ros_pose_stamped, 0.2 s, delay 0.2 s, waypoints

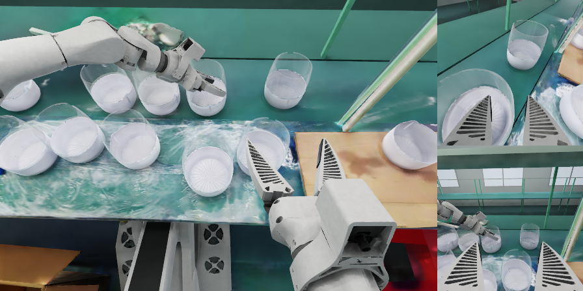R 122 -343 413, 94 -2 -35, -2 -100 -2, 119. L 504 -231 146, 27 -63 -73, -86 -49 10, 71. Base. Camera -47 -223 747, 46 -1 -89, -3 -100 -1
right_pose: {position: {x: 0.1218, y: -0.3426, z: 0.4134}, orientation: {x: -0.822, y: 0.015, z: -0.569, w: 0.000}}
right_gripper: {position: 0.1187}
left_pose: {position: {x: 0.5041, y: -0.2310, z: 0.1465}, orientation: {x: 0.813, y: -0.450, z: 0.293, w: 0.225}}
left_gripper: {position: 0.0711}
base: {forward: 0.0000, left: 0.0000, turn_left: 0.000}

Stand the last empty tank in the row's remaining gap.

right_pose: {position: {x: 0.1212, y: -0.3425, z: 0.4137}, orientation: {x: -0.822, y: 0.015, z: -0.569, w: 0.000}}
left_pose: {position: {x: 0.5048, y: -0.2334, z: 0.1400}, orientation: {x: 0.815, y: -0.445, z: 0.295, w: 0.223}}
left_gripper: {position: 0.0716}
